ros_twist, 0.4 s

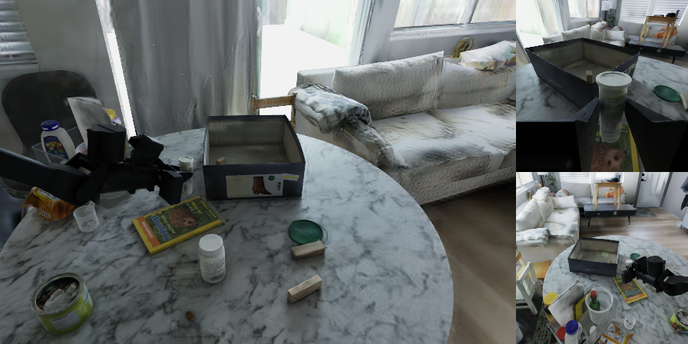R 553 -20 141, 92 -22 -32, -22 -97 5, 24. Camera 136 -510 565, 69 46 -56, 57 -82 2

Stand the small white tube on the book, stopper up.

twist: {linear: {x: -0.013, y: 0.030, z: -0.092}, angular: {x: 0.02, y: -0.24, z: 0.06}}
gripper: {position: 0.012}
